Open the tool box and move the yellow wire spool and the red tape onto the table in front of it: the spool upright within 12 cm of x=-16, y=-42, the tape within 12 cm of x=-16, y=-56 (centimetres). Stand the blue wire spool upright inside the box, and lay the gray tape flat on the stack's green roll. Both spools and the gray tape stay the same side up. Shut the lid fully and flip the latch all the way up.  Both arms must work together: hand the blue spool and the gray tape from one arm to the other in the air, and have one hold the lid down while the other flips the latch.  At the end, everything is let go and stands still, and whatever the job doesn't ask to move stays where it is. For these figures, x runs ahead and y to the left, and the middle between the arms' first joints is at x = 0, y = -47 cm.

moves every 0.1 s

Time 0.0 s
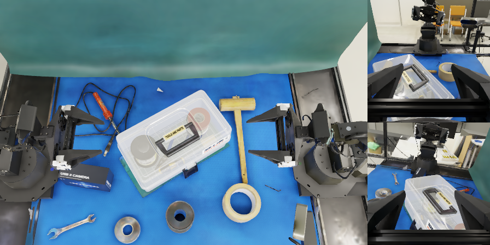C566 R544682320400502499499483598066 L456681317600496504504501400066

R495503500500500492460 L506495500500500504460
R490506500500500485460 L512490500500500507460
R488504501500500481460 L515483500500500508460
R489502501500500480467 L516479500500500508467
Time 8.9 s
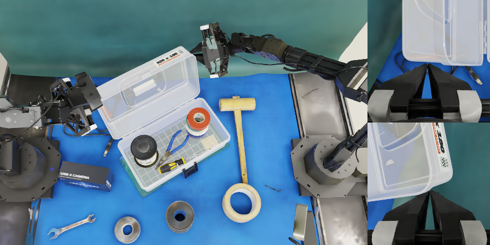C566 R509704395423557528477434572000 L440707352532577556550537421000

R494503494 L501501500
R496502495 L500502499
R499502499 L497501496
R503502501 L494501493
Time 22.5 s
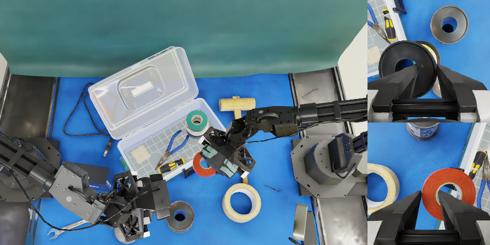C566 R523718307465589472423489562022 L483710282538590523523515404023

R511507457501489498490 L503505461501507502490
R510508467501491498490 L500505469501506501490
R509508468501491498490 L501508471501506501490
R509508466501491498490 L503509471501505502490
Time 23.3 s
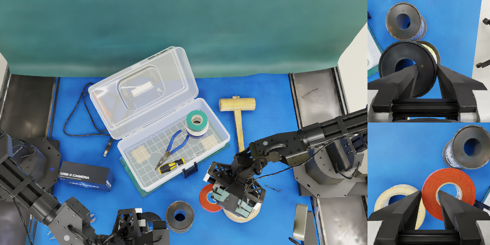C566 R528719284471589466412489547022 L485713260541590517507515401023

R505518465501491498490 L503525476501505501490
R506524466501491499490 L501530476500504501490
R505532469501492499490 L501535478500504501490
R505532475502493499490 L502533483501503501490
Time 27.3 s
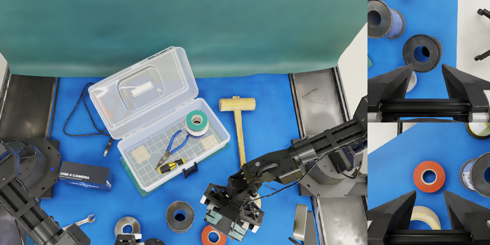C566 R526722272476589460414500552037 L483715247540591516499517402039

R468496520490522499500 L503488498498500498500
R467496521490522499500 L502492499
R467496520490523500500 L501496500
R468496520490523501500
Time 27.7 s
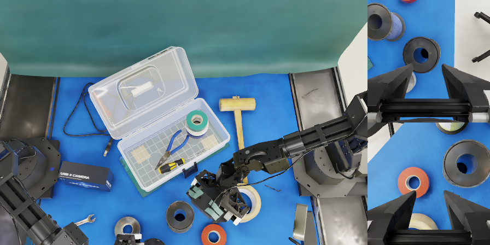C566 R518723279468585458430509571037 L483712247541590514499516401039

R467496521490523502500
R470495520491521502500
R477495516493515502500
R479494513494513502500
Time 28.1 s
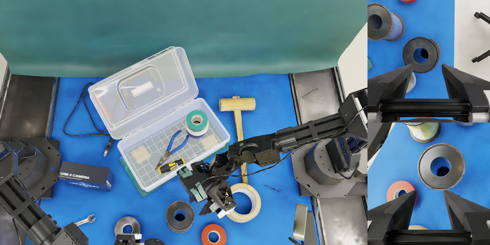C566 R511724285460582459446516583037 L483712247541590514499516401039

R481495512495512502500
R481494512495512502500
R482494511495511503500
R485493509496508502500
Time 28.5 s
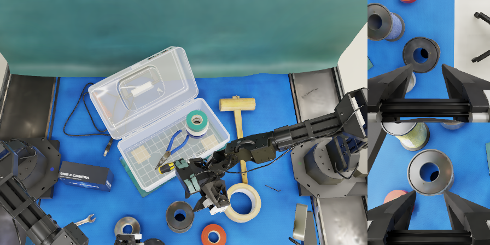C566 R508725287455580459456520587037 L483712247541590514499516401039

R487494509497507502500
R486494509497507502500
R485493510497508503500
R485494510497509503500
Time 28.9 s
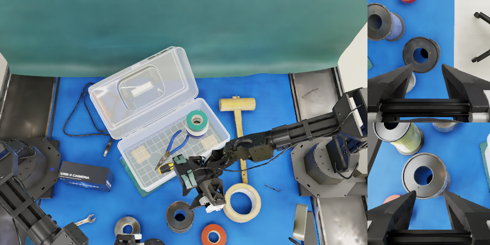C566 R506725289452578460461522590037 L483712247541590514499516401039

R487493508497507503500
R491493506498504502500
R493494505
R493494505
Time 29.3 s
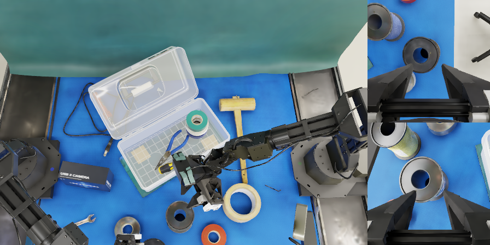C566 R505725290451578461464523590037 L483712247541590514499516401039

R493494505
R493493504
R494494504
R496496502
R498498501
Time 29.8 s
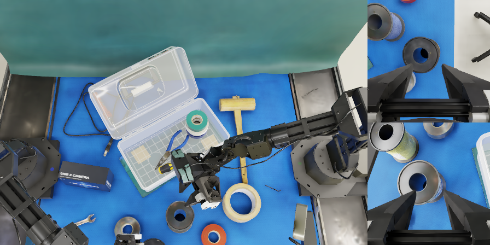C566 R503724291449577461465523591037 L483712247541590514499516401039

hold
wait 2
R496507497
R493515494
R492519493
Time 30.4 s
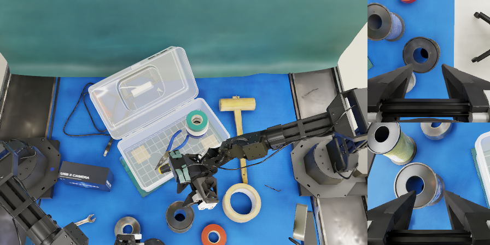C566 R502727291449577461467524591037 L483712247541590514499516401039

R493518491
R494514490
R497510490
R498508491
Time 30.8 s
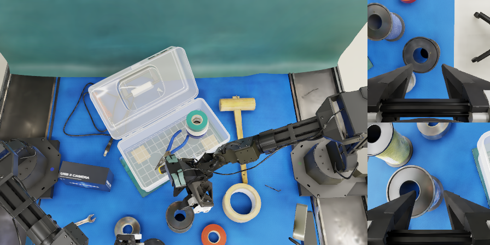C566 R499732290449577462467524591037 L483712247541590514499516401039

R498507492
R498507491
R499505493
R499505492
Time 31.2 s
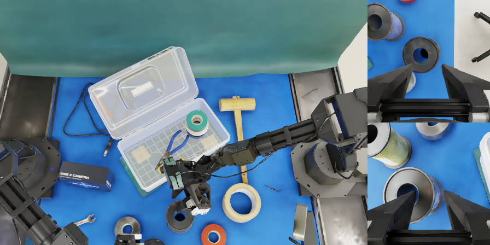C566 R498734289449577462467524591037 L483712247541590514499516401039

R499505492
R499504492
R501502493
R501500494
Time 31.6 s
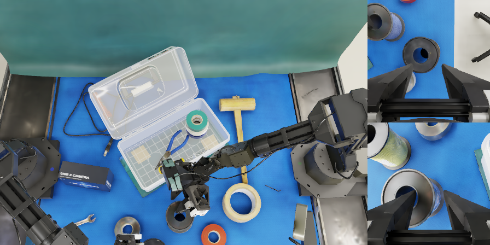C566 R498736288449577462467524591037 L483712247541590514499516401039

R502500494
R502500494
R502500495
R502500496
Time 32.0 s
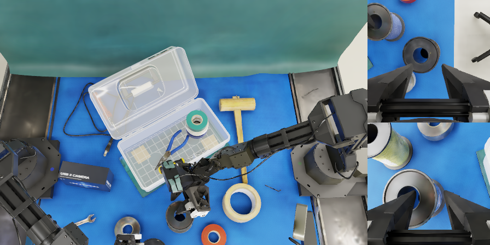C566 R498736287449577461466523591037 L483712247541590514499516401039

R502500497
hold
hold
hold
hold
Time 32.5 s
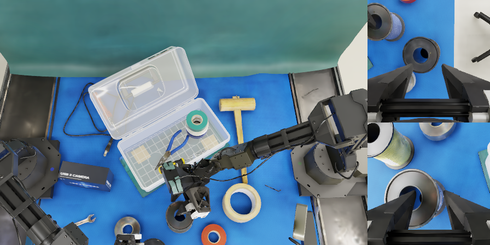C566 R498736287449577461465523591037 L483712247541590514499516401039

R501500500500500500463
R501500500500500500463
R501500501500500500477
R500499501500500500477
R500500501500500500477
R501495500 L502496508501501498500
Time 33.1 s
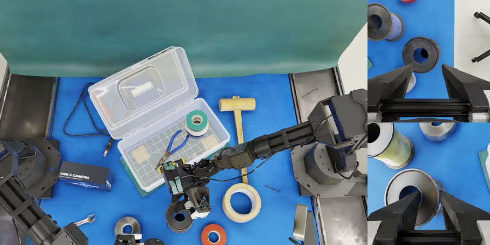C566 R498736287449577461465523591023 L484712247541590514499516401039

R500489500 L504493516503501497500
R500479500 L506488528504501496500
R498468500 L508488537506501496500
R495454501500501502490 L510486542507501496500
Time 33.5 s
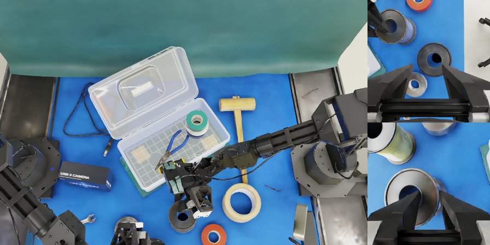C566 R500733287452579462466524591023 L486707255546587517498520402039

R493445503500502504490 L510486543507502496500
R493456502500501505490 L506493530505501497500
R493458507499504504490 L506493529505501497500
R494455513499507503490 L506493532506502497500
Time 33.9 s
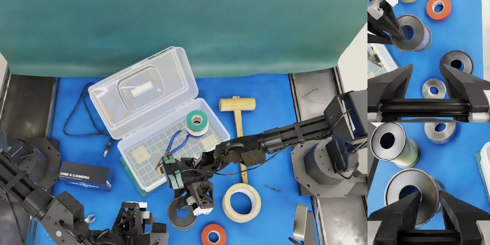C566 R500722288452579463468524592023 L488702265551584520496526403039

R493458513499506504490 L505494527504501498500
R492459521500509505490 L506494529504501498500
R492459528500513505490 L506493531505502497500
R492462527500513505490 L505494528505501497500
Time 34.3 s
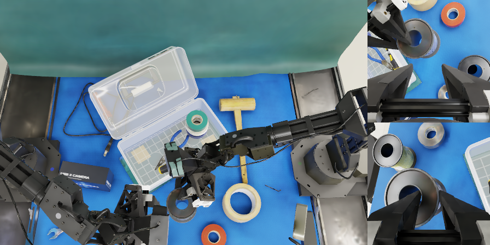C566 R500713293448579468477523595023 L491697274555581522496530405039

R492464527500512505490 L505496527505501498500
R493468524500511504490 L504498523505501499500
R493469523499510504490 L504498522504501499500
R492470520499509505490 L503499519503501499500
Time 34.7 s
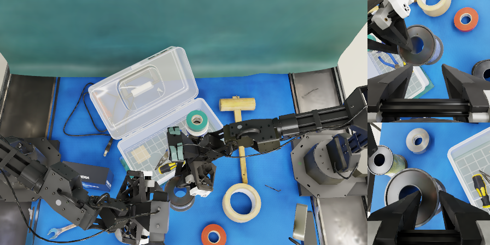C566 R499707300445580474488523597023 L492694282558578525495533406039

R493475515499507505490 L502502513
R493478513500506505490 L502503511
R494478512500505504490 L501504509503501500500
R494477512499505504490 L501504511
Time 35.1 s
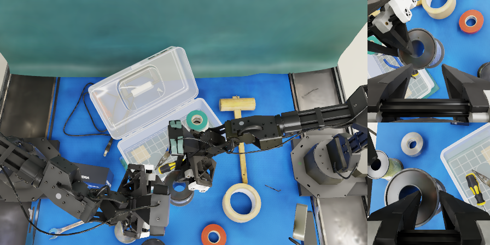C566 R499705302444580477492522597023 L493692284559577525495535406039

R494477513499506505490 L501503510
R493477513499506505490 L501504511502500500500
R493477513499506505490 L502504511
R494478511499505505490 L501505508
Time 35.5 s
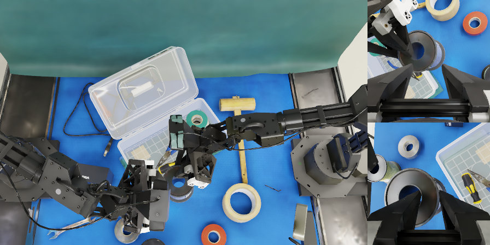C566 R499704305443580479496522597023 L494691287560576526495536407039

R494480509499504505490 L500506506
R494482507499503504490 L500507504
R493482506500503504490 L499507503
R494483506499503504490 L500507503
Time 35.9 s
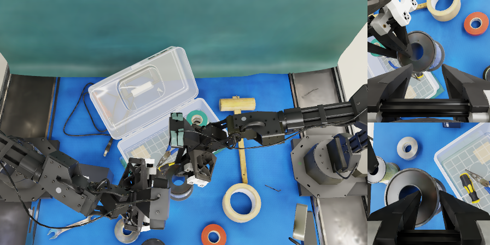C566 R499702305442579480497522597023 L494691287560576526495536407039

R494484505499502505490 L499507503
R495487504499502504490 L500506503
R496491503 L500505502
R498496501 L500502501
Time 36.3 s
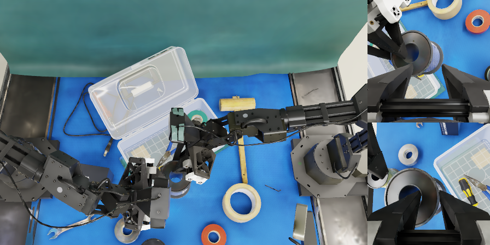C566 R498699307440577481498523597023 L493692288559576526495536407039

R499498500
hold
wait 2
L505507503
L511512505
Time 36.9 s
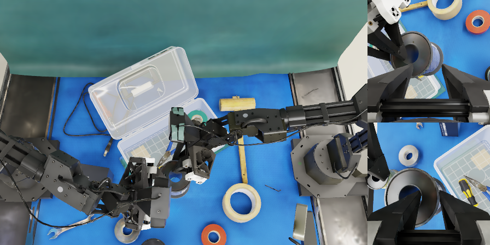C566 R498699307439577481498523597023 L494693289560576526495536407039

L510511505
L510513505
L509513504
L509514504
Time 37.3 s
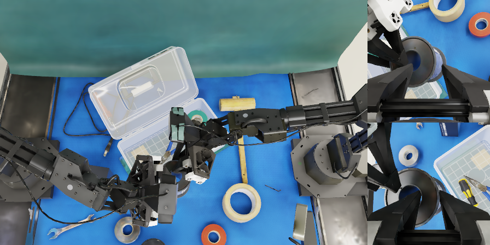C566 R498699307439577481498523597023 L497696291560576526495536407039

L507510503
L506509502
L506510501
L506510501
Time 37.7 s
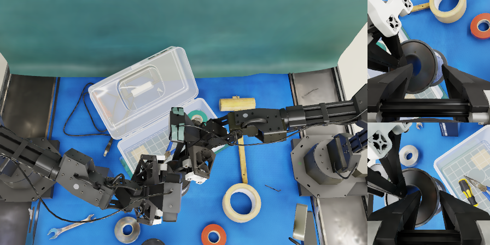C566 R498699307439577481498523597023 L499698292560576526495536407039

L506510501
L506510501
L504508502
L502506502
